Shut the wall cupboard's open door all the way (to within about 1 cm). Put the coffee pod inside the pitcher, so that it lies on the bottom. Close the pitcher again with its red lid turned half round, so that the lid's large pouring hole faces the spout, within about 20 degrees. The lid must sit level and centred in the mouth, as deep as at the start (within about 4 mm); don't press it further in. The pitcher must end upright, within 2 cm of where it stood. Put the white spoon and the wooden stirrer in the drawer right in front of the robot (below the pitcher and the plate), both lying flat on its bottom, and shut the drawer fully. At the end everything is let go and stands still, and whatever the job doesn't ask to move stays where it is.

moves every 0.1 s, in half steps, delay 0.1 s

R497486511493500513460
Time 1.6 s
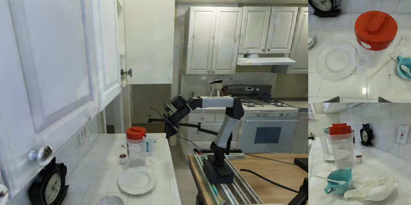C515 R517607469426567497500504600073

R492472520486500525460
R496462545481504537460
R503470559475506540462
R508480563474506538484
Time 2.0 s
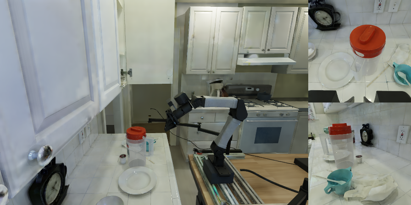C515 R517600475416555497503510599008

R507484562474504538500
R500494531480498526500
R500490531480498526500
R501488538477500530500
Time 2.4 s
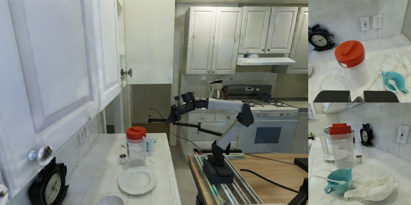C515 R519594488407537500508520598000

R504498534479500524500
R509494543478504527500
R507486544477502530500
R507492535480502526500
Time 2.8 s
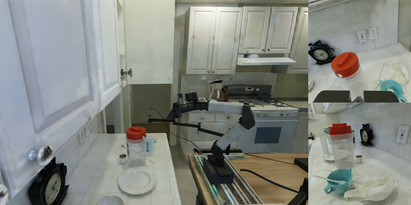C515 R521590497403522503510529595000

R508488546480504526500
R509486547478504532500
R507492539480502526500
R509494549478506527500
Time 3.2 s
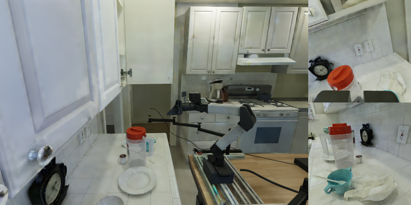C515 R523586508401507509511538592000

R508492554477504530500
R503504541480502522500
R503512550477504521500
R504510552474504524500
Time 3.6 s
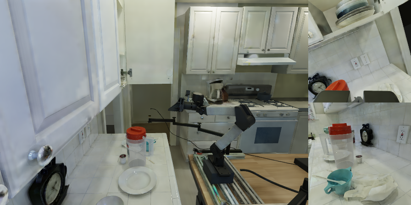C515 R526581517402492516511544589000

R508506563472506528500
R513506574471510531500
R514500571470510533500
R514494571470510538500
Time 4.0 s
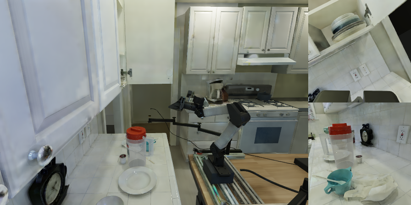C515 R528579528405479522508554584000

R516492579469512541500
R518492587466516542500
R515500564472512533500
R517498568472514533500
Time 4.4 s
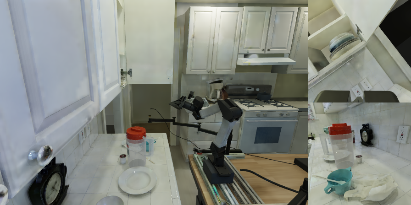C515 R530576540411466531502564577000

R520494578473516534500
R516504570476514528500
R515500582473516530500
R517488586475516535500
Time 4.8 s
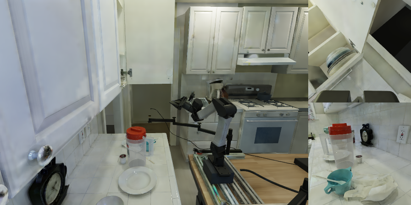C515 R533576549419458541498572570000

R514488571480514531500
R518492579478516532500
R518494579475516531500
R515496573478514527500
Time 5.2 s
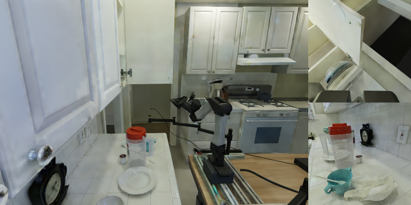C515 R534573558428451549491576564000

R517502572478514527500
R516506566479512524500
R512508563480512522500
R512510559481510519500
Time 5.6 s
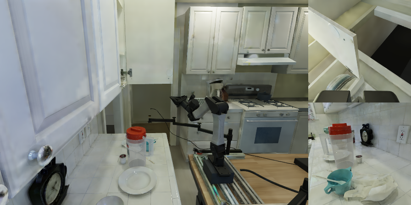C515 R536570566437446556485579560000

R510512551483510515500
R509518543486508512500
R507522539487506509500
R505524540487506509500
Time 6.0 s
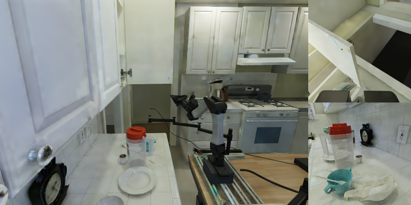C515 R537568570443444560482580558000

R503524541487506509500
R504524543487506509500
R502524539486506507500
R501524533487504505500
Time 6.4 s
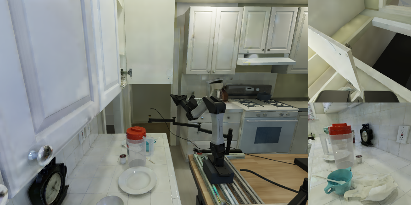C515 R537567573446443562480580557000

R501526529488504504500
R499530525487502502500
R498532526487502502500
R498534526488502499500
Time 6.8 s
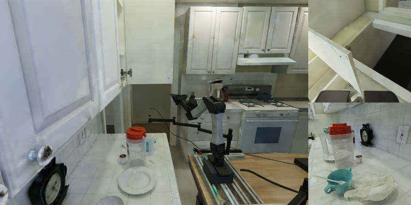C515 R538566574448442562479580557000

R498534526488502499500
R498530521491502500500
R500520513493502499500
R502508508
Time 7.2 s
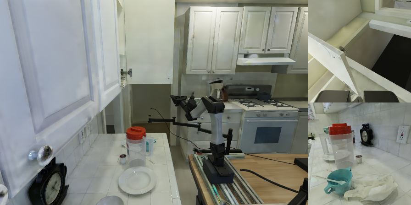C515 R537570576448444565479582554000

hold
hold
hold
hold
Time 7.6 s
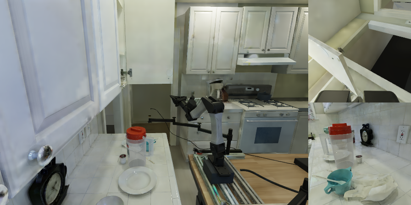C515 R538570577449445565479582553000

hold
R491484518510504506500
R484466535522508511500
R474456554530510514500
R468460561531510513500
R471462549531510511500
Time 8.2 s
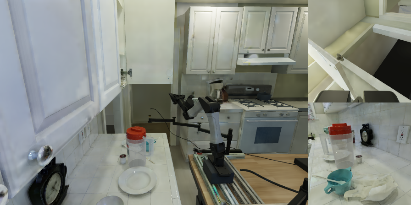C515 R535566585454438563477577559000

R466460544532510510500
R463458542533510512500
R462462540532508510500
R457462547530508510500
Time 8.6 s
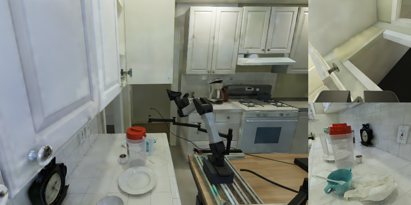C515 R531560596460426555475566571000

R451458557527508509500
R450454548518506504500
R451462541504504500500
R453470531495502494500
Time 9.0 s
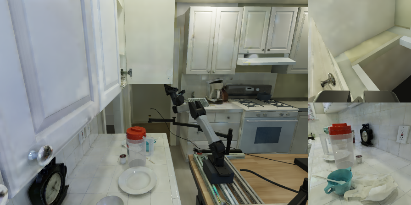C515 R526549603468415542473551582000

R456470527493502495500
R460480523495502494500
R463488519495502494500
R469504509495502494500
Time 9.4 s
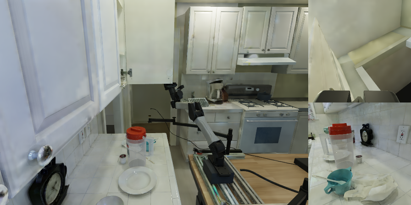C515 R524537604470413539472547584000

R474514498495502496500
R478520489495502496500
R482518478
R491498457
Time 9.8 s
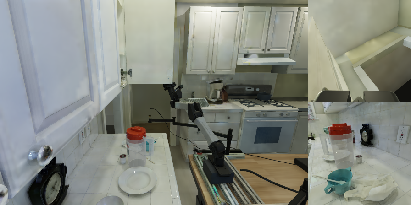C515 R521541606468416543473552581000

R507460431513502504500
R519430409521502510500
R523420400523502510500
R521430401521500510500
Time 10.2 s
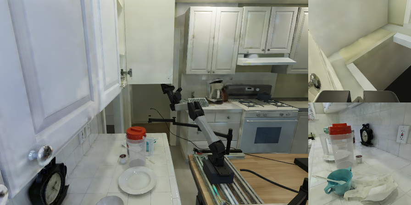C515 R519547605465419548474557578000

R519444405517498507500
R514458410513496507500
R512466409510492506500
R509466403507488505500
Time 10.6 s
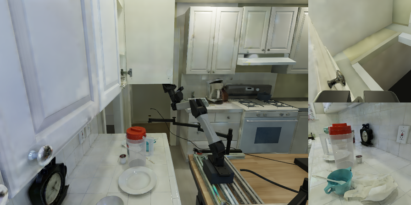C515 R521543596465418546473556578000

R508462397505484506500
R509456390505482509500
R509454385505480509500
R504450372505476511500
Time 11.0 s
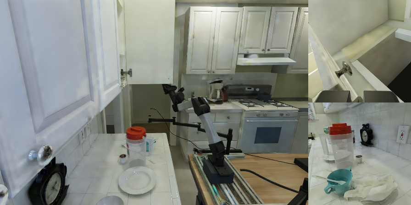C515 R521545589462422550470561573000

R499448363505472511500
R494448357506470512500
R487448352508468512500
R477450346508468512500
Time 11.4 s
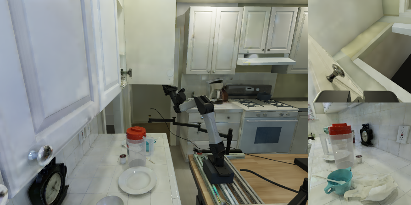C515 R520546579460425553464566566000

R473450343507468510500
R481448366509474509500
R475450369510478506500
R471456373510482502500
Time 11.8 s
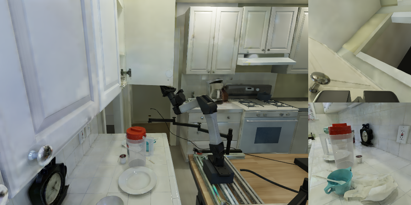C515 R514545565456427552456568559000

R480464391509486500500
R471470396508492494500
R463474398509498486500
R469474408509502486500
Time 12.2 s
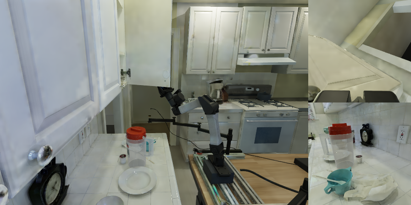C515 R508544554451428550454570555000

R459476407511504481500
R453478405510506477500
R460480417511506478500
R456480419514508475500
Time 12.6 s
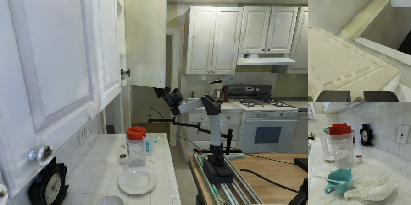C515 R500544543445433550462573556000

R453480421518508473500
R460480435517508476500
R455480433519508472500
R450480433523508470500
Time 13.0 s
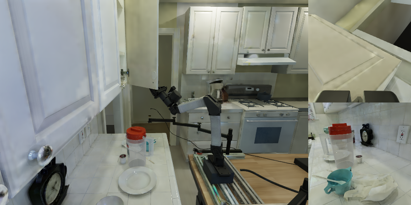C515 R492543534439438549472575560000

R444482434527510466500
R438484435529508465500
R432486438532508466500
R425496446531506464500
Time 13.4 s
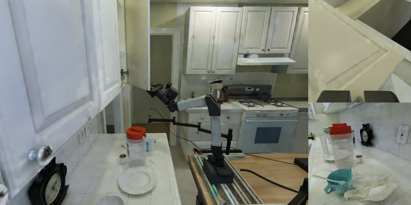C515 R484540527433442547486572568000

R414514454531506459500
R406532461529506456500
R401538465529504456500
R402540467527504457500
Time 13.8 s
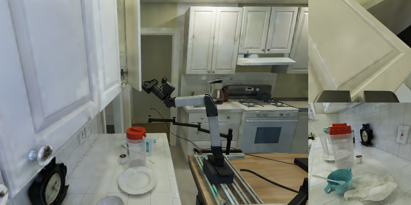C515 R474535521428445542497563578000

R424540474522502464500
R434540477518500468500
R441536481516500474500
R443526480516498478500
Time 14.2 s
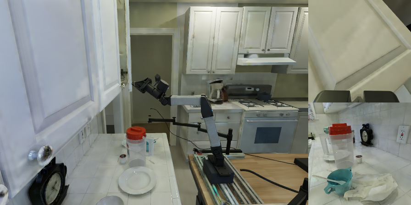C515 R464536519423451540507556582000

R453526479513496482500
R458526479509496486500
R462522479508494489500
R465520480506494490500
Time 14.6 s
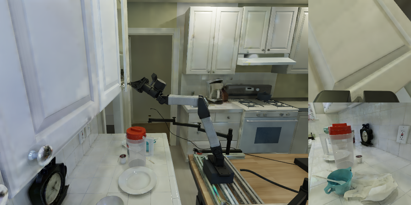C515 R460536519421452539510553584000

R467520479505494493500
R467520479505494493500
R464518478505494493500
R464516478505494493500
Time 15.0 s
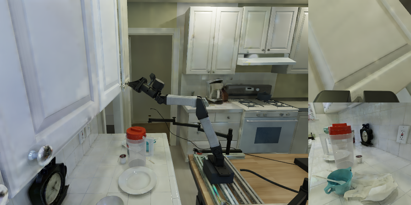C515 R457536519421453539510553584000

R469518480505496493500
R476518479506496495500
R481518481506496495500
R481518481504496495500
